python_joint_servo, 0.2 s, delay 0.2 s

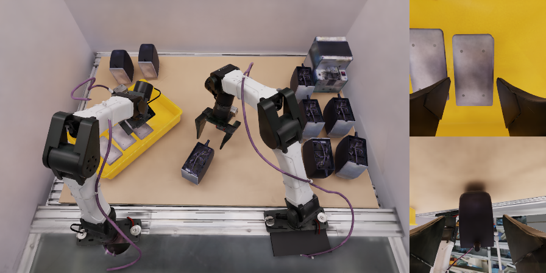R joints 28 131 109 -82 -23 58, 279 -44 73, -40 23 -89, -53 -85 2, 88. L joints -19 110 72 -32 -30 -54, 395 237 33, 43 38 -82, 66 -75 -1, 70. Camera -117 -5 842, 47 -2 -88, -6 -100 -1
right.servo_j([0.494, 2.283, 1.901, -1.423, -0.399, 1.018])
right.gripper.move(0.088)
left.servo_j([-0.326, 1.915, 1.252, -0.558, -0.518, -0.947])
left.gripper.move(0.070)

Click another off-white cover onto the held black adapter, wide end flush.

right.servo_j([0.512, 2.265, 1.843, -1.376, -0.439, 1.040])
left.servo_j([-0.328, 1.923, 1.238, -0.538, -0.521, -0.950])
